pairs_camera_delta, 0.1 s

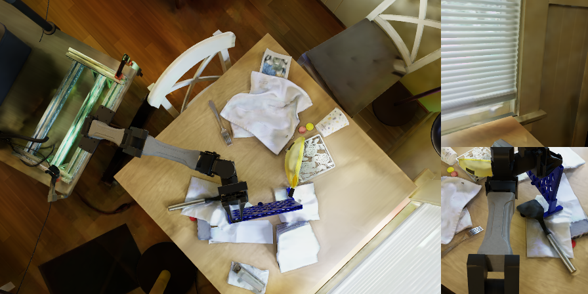R 55 246 1187, 20 98 -9, -98 20 -4, 28. Camera 1462, 0 -5 -100

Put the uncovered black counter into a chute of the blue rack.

position x=-1 y=+0 z=+5 rotation rx=-0.5 ry=+1.4 rz=+0.1 grip=-6
